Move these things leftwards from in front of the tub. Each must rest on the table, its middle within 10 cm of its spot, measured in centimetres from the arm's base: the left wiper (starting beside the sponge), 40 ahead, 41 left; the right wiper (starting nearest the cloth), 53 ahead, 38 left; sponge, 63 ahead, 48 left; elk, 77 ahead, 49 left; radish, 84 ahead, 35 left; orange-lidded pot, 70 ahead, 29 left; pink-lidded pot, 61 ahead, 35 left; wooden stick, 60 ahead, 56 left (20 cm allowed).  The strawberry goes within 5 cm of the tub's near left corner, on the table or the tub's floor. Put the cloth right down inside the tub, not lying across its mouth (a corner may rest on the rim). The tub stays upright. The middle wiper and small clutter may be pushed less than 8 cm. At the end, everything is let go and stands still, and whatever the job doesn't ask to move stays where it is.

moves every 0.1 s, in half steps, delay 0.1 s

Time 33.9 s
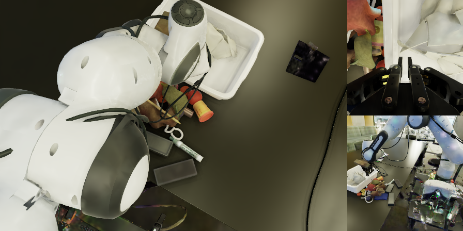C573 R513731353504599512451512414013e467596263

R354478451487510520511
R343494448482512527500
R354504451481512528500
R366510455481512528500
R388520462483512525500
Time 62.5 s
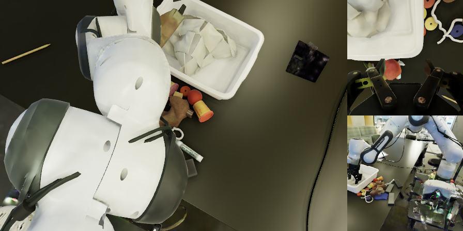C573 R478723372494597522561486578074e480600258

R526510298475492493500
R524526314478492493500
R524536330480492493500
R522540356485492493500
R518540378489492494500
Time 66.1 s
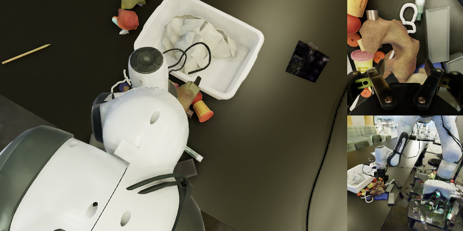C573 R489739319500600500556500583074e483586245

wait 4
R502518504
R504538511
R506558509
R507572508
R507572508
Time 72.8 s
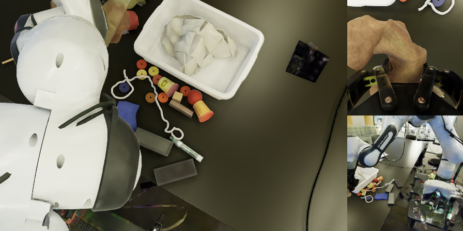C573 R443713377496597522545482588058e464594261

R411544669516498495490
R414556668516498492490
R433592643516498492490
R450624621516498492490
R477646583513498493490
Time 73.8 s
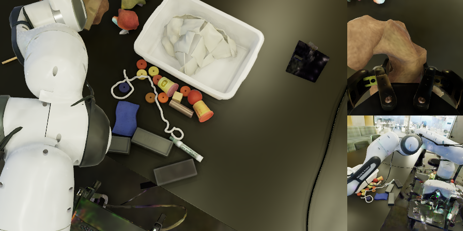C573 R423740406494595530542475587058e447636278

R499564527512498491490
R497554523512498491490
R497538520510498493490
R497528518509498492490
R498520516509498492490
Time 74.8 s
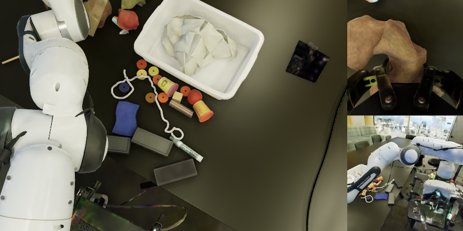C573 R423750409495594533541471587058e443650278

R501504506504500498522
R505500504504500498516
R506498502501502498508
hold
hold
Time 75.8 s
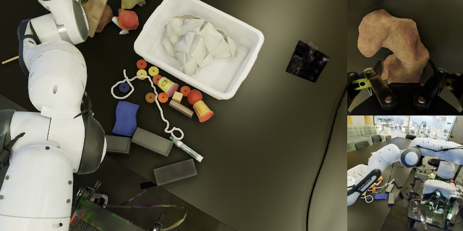C573 R423751410497593536540468586080e442651277

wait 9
R503476490
R503456482
R518426461
R532404442
R559394407500504507500
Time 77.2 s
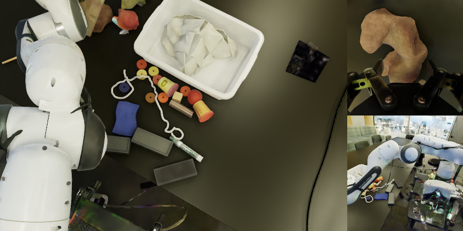C573 R423746409498593536541468586080e445643277

R578392376499508512500
R594424335493510515500
R588476286485510519500
R574536249479508524500
R559568238478506529500
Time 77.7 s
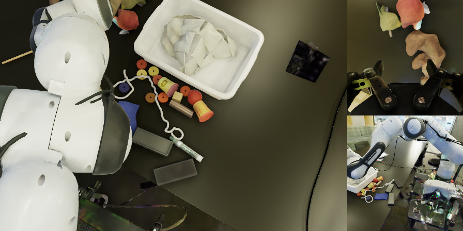C573 R448718405498588547551461577080e461613272

R555568250484508531500
R566536289493510530500
R590492337502514527500
R603468365506516525500
R610462380509516524500
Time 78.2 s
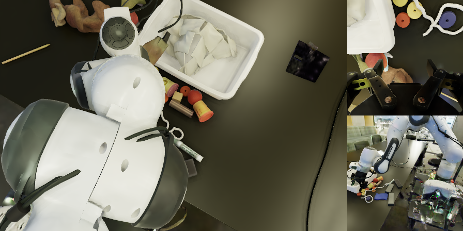C573 R466730366487591539564478574080e482600256

R612464387512516524500
R613468392513516525500
R613470398515516524500
R613470405515518524500
R615474412516518525500
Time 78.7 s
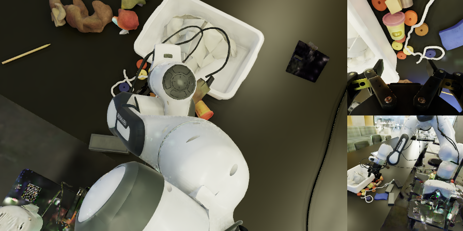C573 R491729340480589542576487564080e502597232

R617480416515516524500
R620482418515516524500
R621494431516514522500
R618506442517514521500
R604524466517512518500
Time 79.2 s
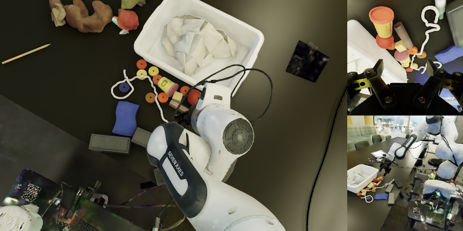C573 R514730317475585546584496553080e515603204

R595540487515510517500
R579548512516506512500
R569552528516504509500
R557548534514502505500
R553542533510502503500
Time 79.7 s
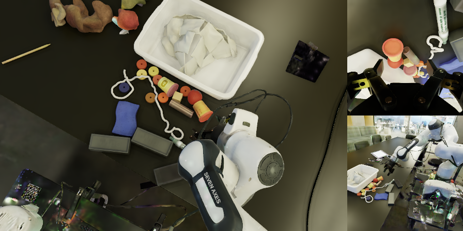C573 R526739309471581550588502548080e520615191

R544524531510500500500
R538510529507500498500
R532500527507498498500
R529494525505498496500
R529494525505498496500
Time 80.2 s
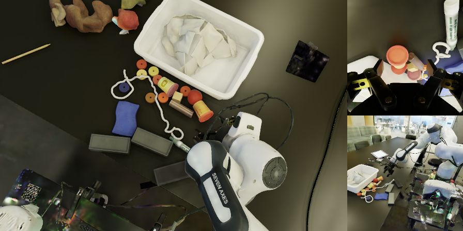C573 R528744310470580552588503547080e522622191

R527492523505498496500
R524494521505498496500
R515494517
R506496509
R499496504
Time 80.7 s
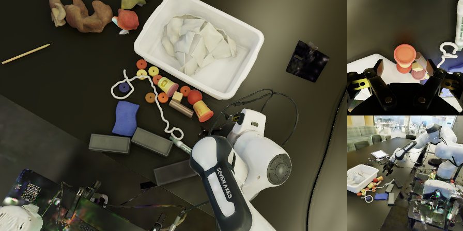C573 R532744313471579553588500548080e522623193

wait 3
R500498497
R500498497
R501498496
R500498497
hold
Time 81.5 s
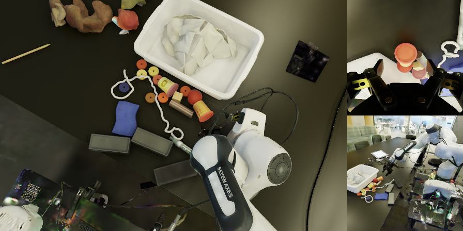C573 R532744313471579554588500548080e522623193

hold
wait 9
R499512514
R497522528
R492536537
R492548544
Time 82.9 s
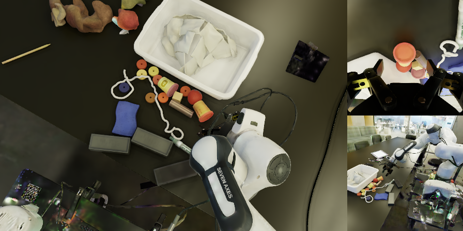C573 R531744314470579554588501548080e522624193

R494554544
R500556540
R504550534498504496500
R510544530499506494500
R512536517499506494500
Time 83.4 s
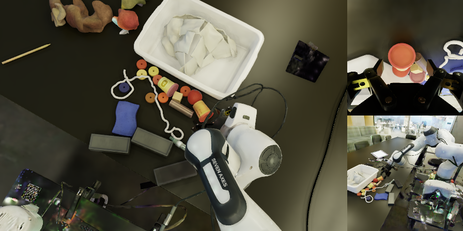C573 R527750319467578553587502550080e523629198

R511530506499506494500
R512524504499506494500
R513518503499504494500
R514514505499504494500
R512514507499504494500
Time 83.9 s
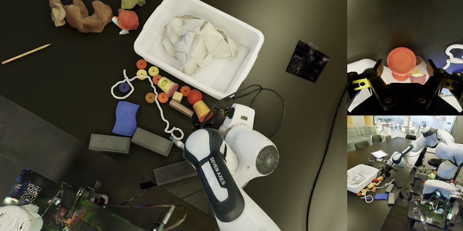C573 R526753320468578554587502549080e523631200

R512514507499504494500
R512514507499504494500
R511512506499502494460
R508510506498502496460
R505506504498502499460
R503502502498502499460
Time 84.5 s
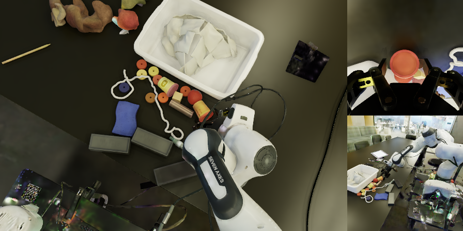C573 R528754320470579554588500548064e523631201

R501500498500502500460
R500500497500500500460
R500500497500500500460
R500500497500500500460
hold
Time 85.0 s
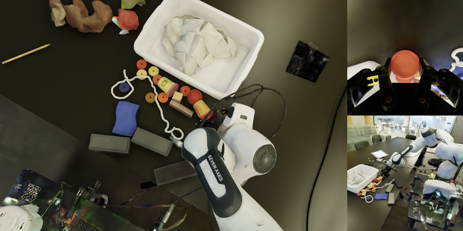C573 R528754321471579554588500548051e523631201

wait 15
R502484484
R506468469
R492434464
R474402465
R435372493500506500490
R401358517497514500490
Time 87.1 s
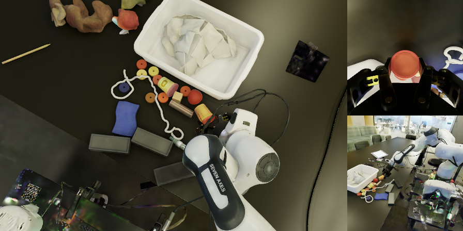C573 R527747316472578556589500545051e522625198

R370364542496522499490
R355374555494526498490
R351392567491530498490
R354408572489534494490
R362428578488538493490
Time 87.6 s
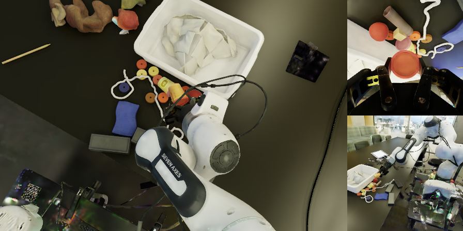C573 R504728327477575562595503532051e515607209

R366440584490540490490
R368452593493540490490
R369460599494540491490
R371474606496540492490
R373482614498540493490
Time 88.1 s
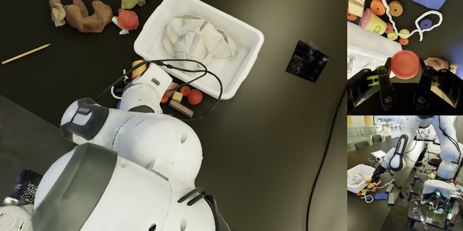C573 R475723342493579561600503508051e489592243

R381506626501540496490
R387526635502538497490
R410556635504536498490
R429588632503534500490e333616594
R450612621500528500490e352634581
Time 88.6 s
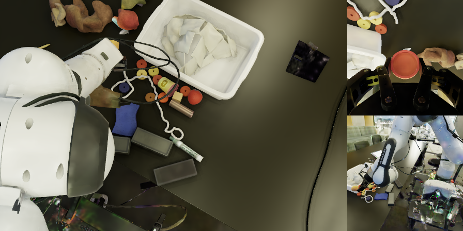C573 R454724362510579560599500484051e455594264

R463624610499524502490
R467618596500516503490
R468608584502508504490
R471596564
R476588547e463596519
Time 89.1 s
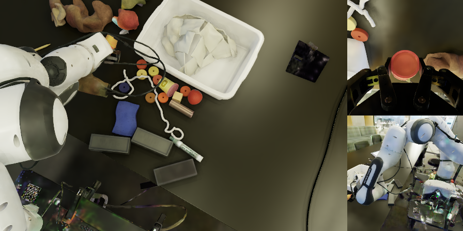C573 R450742376519579559596498472051e435614275

R479572531e469574511
R475558523
R469540517
R469526514
R470516513
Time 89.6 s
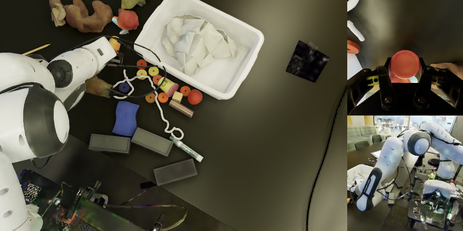C573 R450752379520578559596498471051e432624277

R471512511
R473514509496498505490
R471516508496498505490
R475512506498498503529
R483510502499500502529
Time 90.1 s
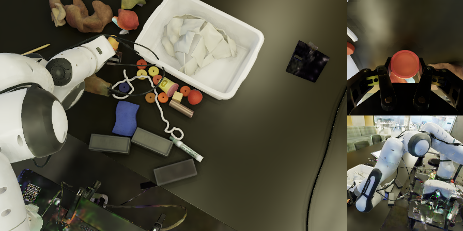C573 R448752381518578559596499472051e431625277

R493506500499500502529
R502504497499502502522
R505504496497502500514
R505502496497500500505
hold
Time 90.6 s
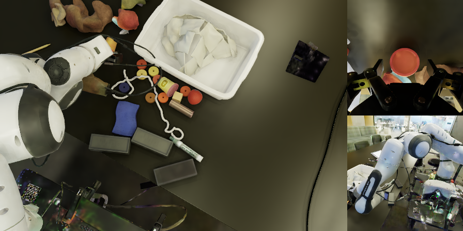C573 R447753381518579559596500471080e430626277

hold
hold
hold
R497482485
R493466472
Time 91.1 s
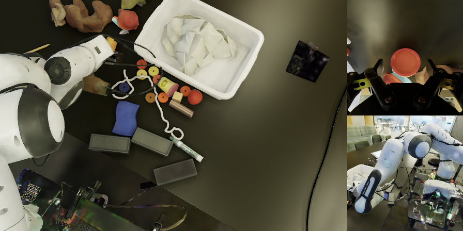C573 R447753381517579559596500472080e430626277

R497440448
R503416424500502500500
R535408398499504502486
R565406379496506502486
R601424371495508504488e589374460
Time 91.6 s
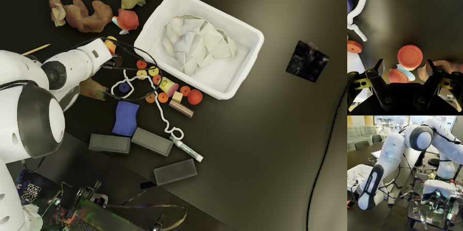C573 R449747374519579558595499469073e434617275

R624440371495512504500e596390457
R633456372494514505500
R634468378495516506500
R631472388498514506500
R626472398498514506500e591446456
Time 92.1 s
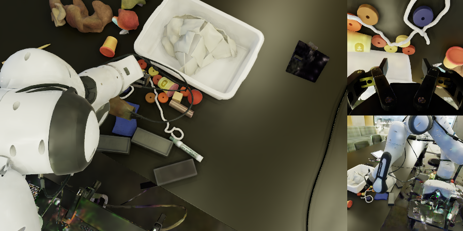C573 R476741354524582552592498461066e451604270

R616474407500514507500e582454455
R608474414501514506500
R593478425501512506500
R583482435501510506500
R569488449501506506500
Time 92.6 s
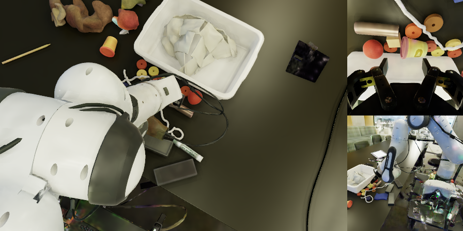C573 R501741338528584547588497453066e467600265

R559492459504504505500
R543496470504502505500
R530500477504500505500
R509498489504500505500
R492498497504500505500
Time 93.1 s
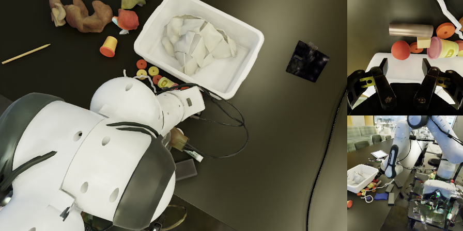C573 R516741331529584546587497450066e476599260

R483498502504500505500
R479496504504498505500
R479496504504498505500
R479496504504500505500
R484496501
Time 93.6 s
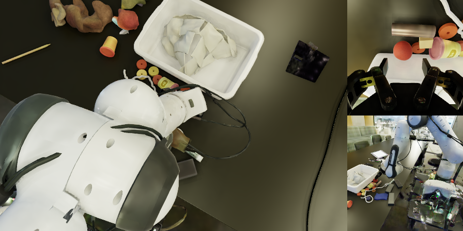C573 R515741331528584546587498451066e477599260

R490496500
R496496499
R500494497
R501494498
R503494500
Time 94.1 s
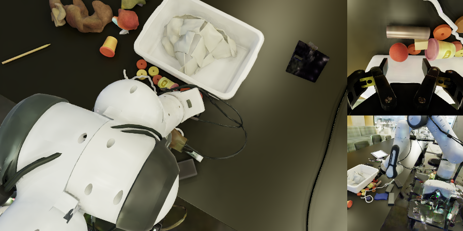C573 R513742331527584546587500450066e477599260

R503492500
R502492501
R500494500
hold
hold
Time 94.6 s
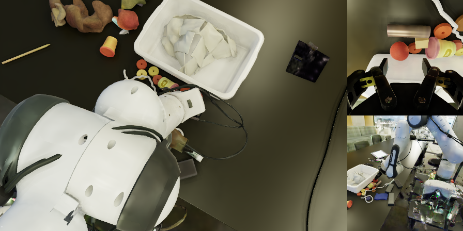C573 R513741331527584547587500450066e477599259

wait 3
R515508507
R531516511
R539532518
R546550525
R541566529
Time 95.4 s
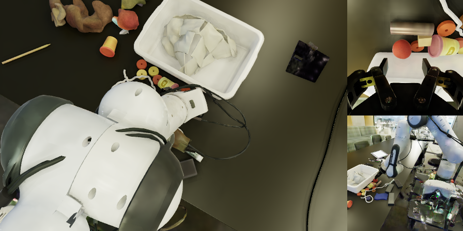C573 R516741332528584548587500450066e478600259

R533574533
R526572535
R522566534
R520558530
R518550526
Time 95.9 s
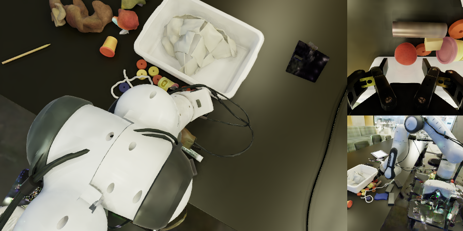C573 R520748335528583548586501449066e482607261

R512544517
R507540508
R505534504
R506528505
R507524508
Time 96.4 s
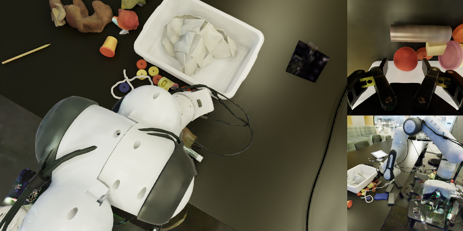C573 R521752336527583548586501449066e482611262

R508522509
R507522508
R508522506
R506522505497496500460
R505516504497498500460
R506510502498498499460
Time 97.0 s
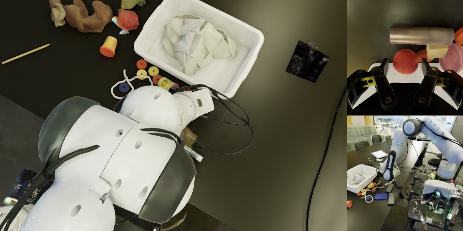C573 R521754337527584547587500450059e483613263

R504502501498500499460
R501500498500500500460
R497500498500500500460
R497500498500500500460
R497500498500500500460
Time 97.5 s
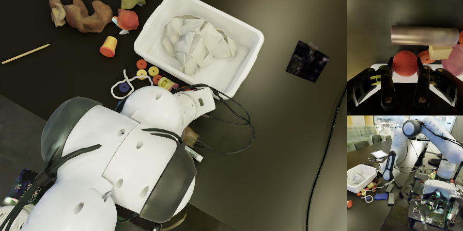C573 R522755337527584547587500451043e483614263

R497500498
R497500498
R497500498
R497500498
R497500498
R497500498
R497500498
R497500498
R497500498
R497500498
R497500498
R497500498
R497500498
R497500498
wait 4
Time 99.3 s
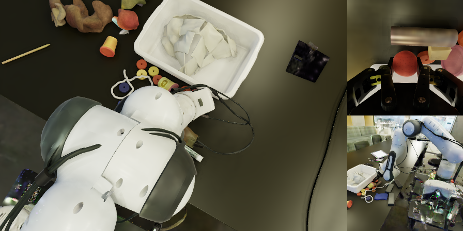C573 R521755337527584547587500451043e483613263

hold
R493486487
R487472475
R472446458
R460420450
R430398467501514498490
R403386486504526498490
R374400527504540498490
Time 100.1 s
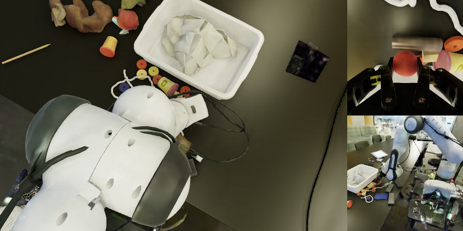C573 R515749330528584546586499449043e477607263

R355420561505550496490
R353444584506556495490e192500544
R354466602508560496490e069584500
R381492600507558498490e068648459
R398480613514554495490e099680425
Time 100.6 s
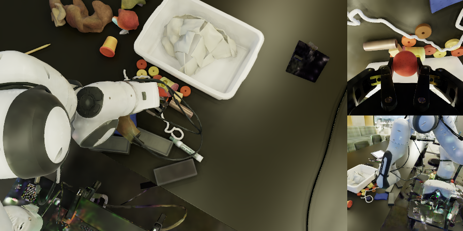C573 R491740334541585534569495428043e437601268

R390478640518554493490e136714400
R390464650523548487490e195710392
R361456675523552483490e247722387
R342462684522556481490e319714401
R355484676515554481490e404692447
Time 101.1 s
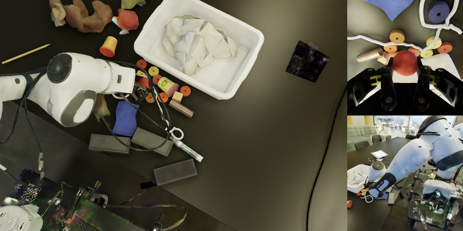C573 R477739345548585523547497412043e394619260

R386508665509554482490e483668499
R451544644505548484490
R505574622503538487490
R547598586499524492490e609592588
R564608561497512498490e611568582
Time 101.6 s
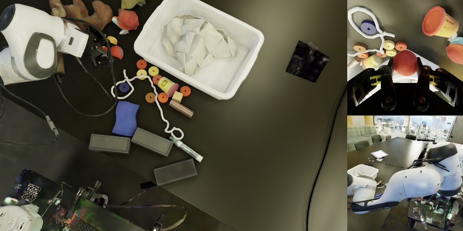C573 R461738371561578512518501402043e387642257

R552600540496506502490
R530586530497502508490
R508566526500500507490
R497556520500498507490e550504530
R489546517500498507490e539496525
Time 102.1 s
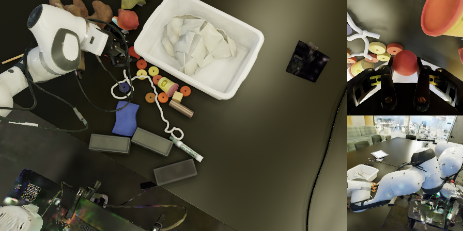C573 R471749374564577509515499401043e398650265

R486538515500498510490
R482528514500500513490
R479520514500500513490
R479518511500500513490
R480520510500500513490
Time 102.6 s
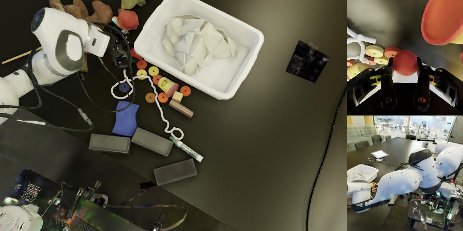C573 R472752375564576509516499401043e401650266

R484516508500500510490
R491510506500500507490
R495504504499500504516
R497502500499500502516
R500502497500500500516
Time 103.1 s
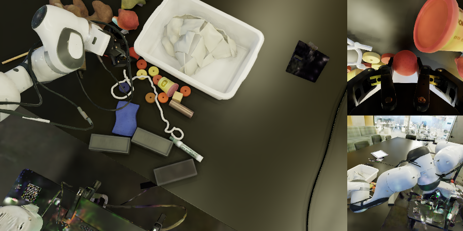C573 R470753376560579509515500401045e403649268

R501502496498500499511
R501502496
R502500497
R502500497
R502500497
R502500497
R502500497
R502500497
R502500497
R502500497
R502500497
R502500497
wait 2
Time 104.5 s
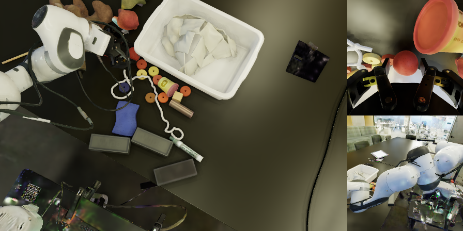C573 R469754376560579509515500401059e403649268

hold
hold
hold
hold
hold
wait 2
